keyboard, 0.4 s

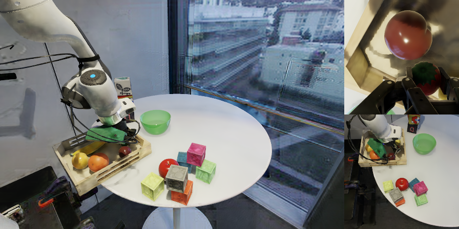R -211 472 615, 5 94 33, -99 0 17, 39. Camera 510, -1 48 88, 100 1 0

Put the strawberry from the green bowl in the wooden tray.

> f11 x39
